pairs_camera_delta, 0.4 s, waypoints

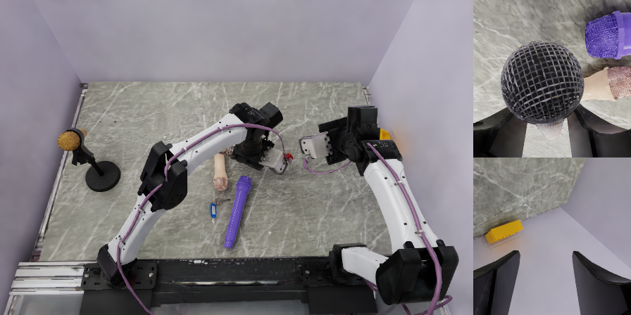R 304 -71 903, -7 -22 97, -29 -93 -23, 57. L 23 -6 1009, 11 40 91, -45 83 -32, 39. Camera 964, 3 -51 -86

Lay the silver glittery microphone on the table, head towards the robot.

R: grip=-1 | L: position x=+72 y=-10 z=+10 rotation rx=+9.3 ry=+17.1 rz=+27.6 grip=-27
